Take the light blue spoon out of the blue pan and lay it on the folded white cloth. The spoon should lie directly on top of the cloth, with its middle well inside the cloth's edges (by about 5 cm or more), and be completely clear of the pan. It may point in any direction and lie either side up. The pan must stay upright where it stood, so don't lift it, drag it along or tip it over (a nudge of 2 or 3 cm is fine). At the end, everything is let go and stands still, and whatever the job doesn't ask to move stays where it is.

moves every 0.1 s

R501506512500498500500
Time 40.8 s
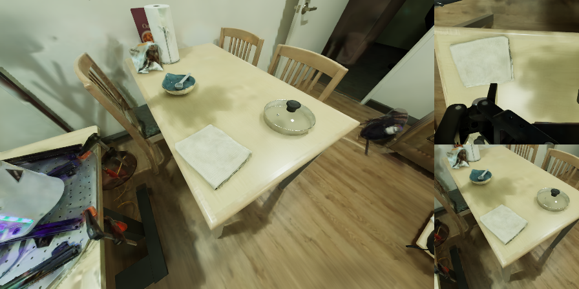C552 R444510339516599496446512583088e340443265

R501511523500496501500
R503520543500493502500
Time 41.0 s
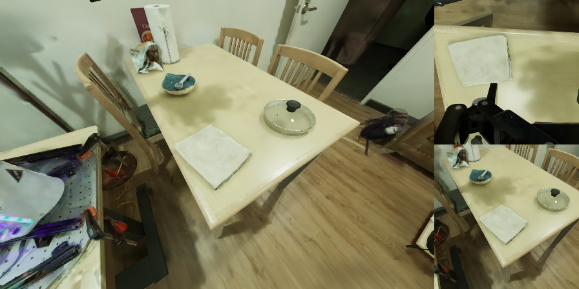C552 R444511340516599496445513583088e341442266

R504527558501491503500
R506533572501489504500
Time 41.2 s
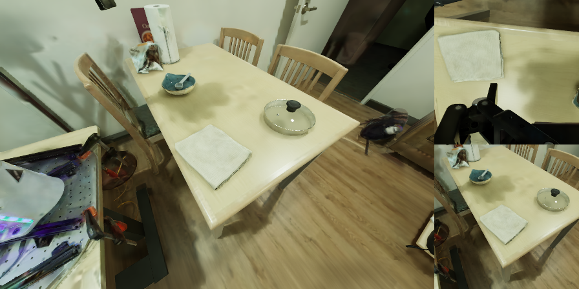C552 R444515347516599496441512580088e344441268

R507536581501489504500
R508537586501488505500
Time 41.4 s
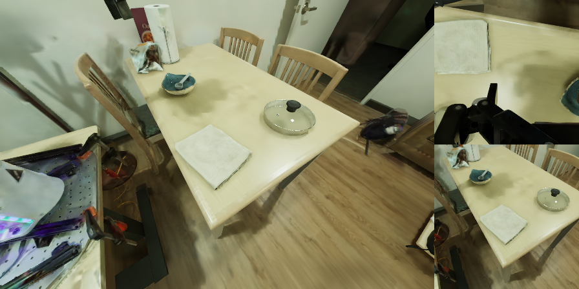C552 R444521360515599498434511575088e353438274

R509538588501488505500
R510538589501488505500
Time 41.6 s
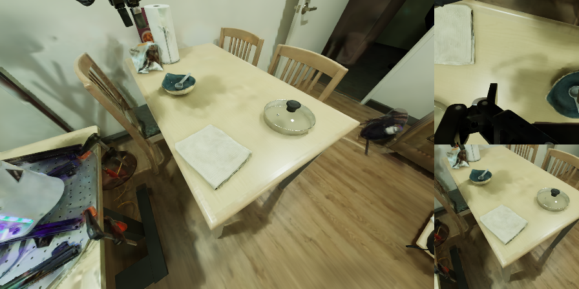C552 R444527372513599500429509570088e361437281

R511538588500488505500
R512539587500488504500
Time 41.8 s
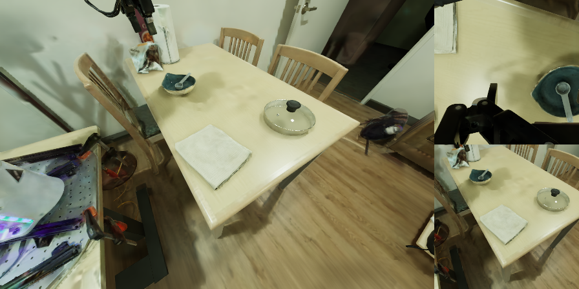C552 R445532381511599500425508566088e368437287

R513541587500488504500
R513543587500488504500
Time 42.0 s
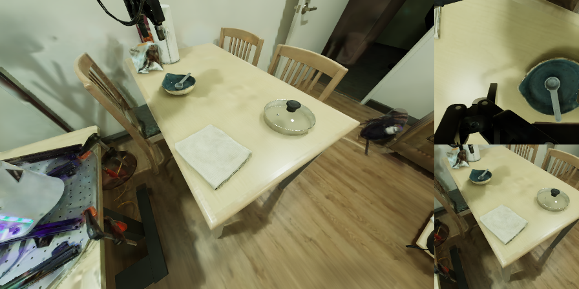C552 R445540396508600501420506559088e380439296

R513545587500489504500
R513549585500489504500
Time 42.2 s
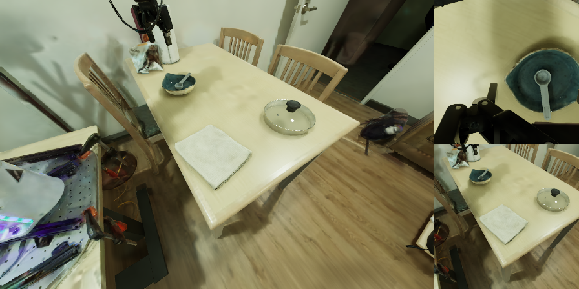C552 R446546407506600501416505554088e388443305

R513551584500489503500
R512552578501489503500
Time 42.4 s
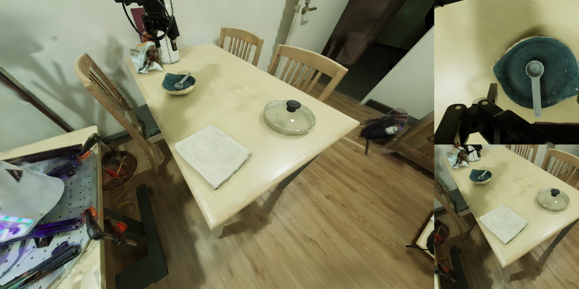C552 R447552415505600501413503550088e395447311

R512552573501489503500
R511548562501490503500
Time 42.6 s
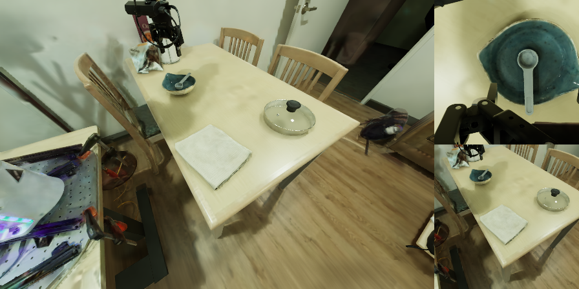C552 R447562427502600502410501544088e402456321

R511544554501490502500
R511536542501491501500
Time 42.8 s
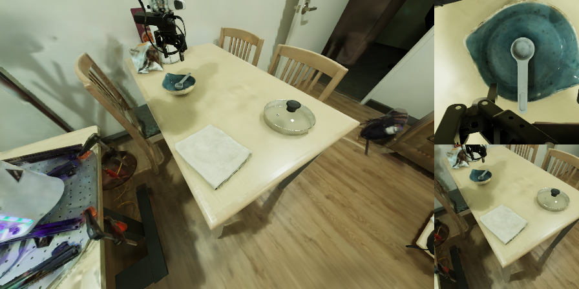C552 R447569434501600502409500541088e406463326

R510529534500492501500
R509517523500494500500
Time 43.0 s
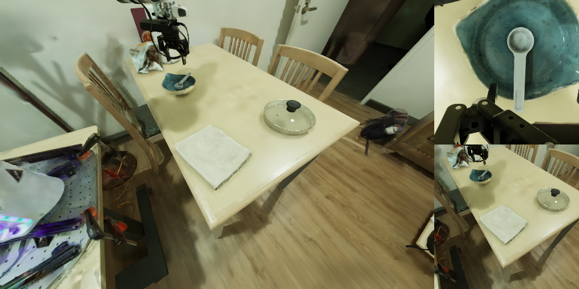C552 R448574438500600503408498538088e408468330

R508507514500496499500
R507500507499497499500
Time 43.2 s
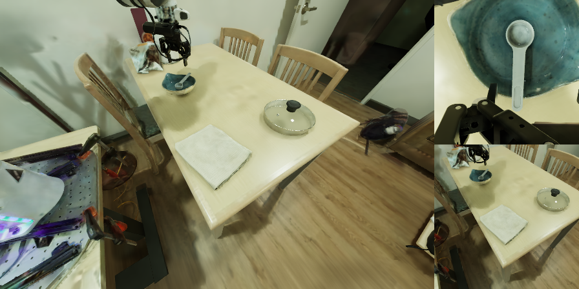C552 R448576440499600504407498537088e409470331

R506497503
R505496502
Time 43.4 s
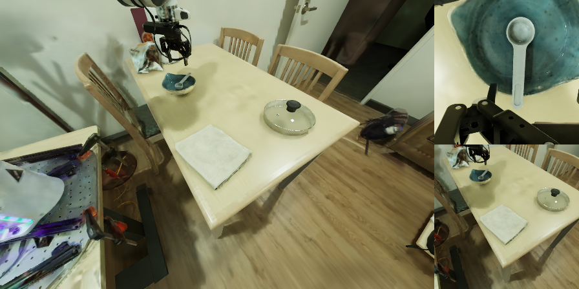C552 R449576441499600504407498537088e409471332

R504498501
R504499500
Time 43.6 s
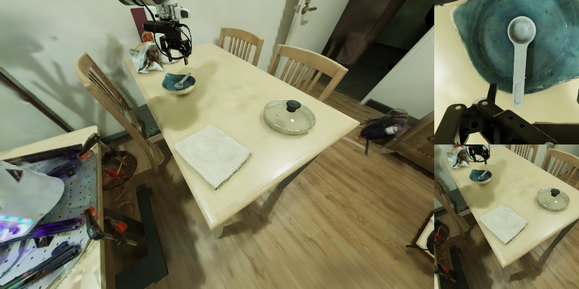C552 R449575441500600503407498536088e409471332

R503501500
R502501500
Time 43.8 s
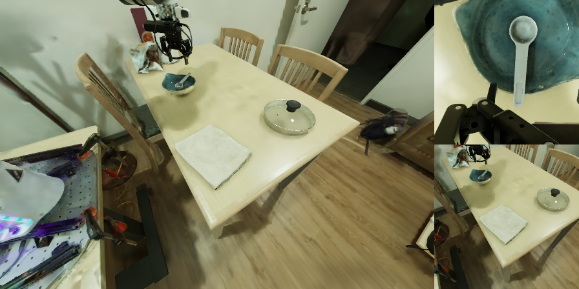C552 R449575441500600503406499535088e409471332

hold
hold
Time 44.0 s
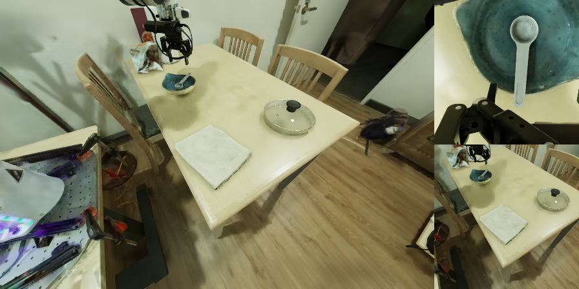C552 R450575441500600502406499535088e409472333

hold
hold
R501510497500501500491
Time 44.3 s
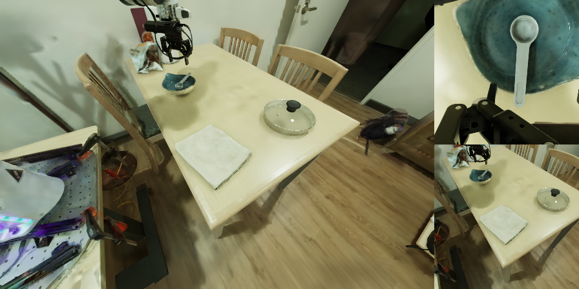C552 R450575441500600502406499535086e409472333

R502522494500502500491
R502535493500503500485
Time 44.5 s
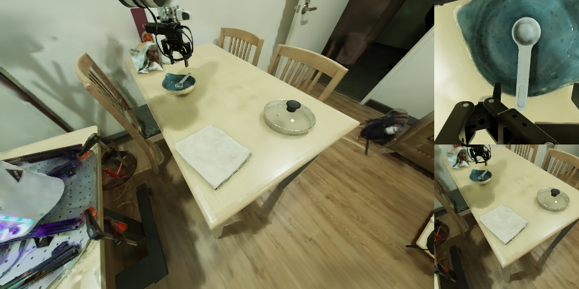C552 R450577441500600502406499535078e409472333

R501545493501504500492
R500546495501504500486
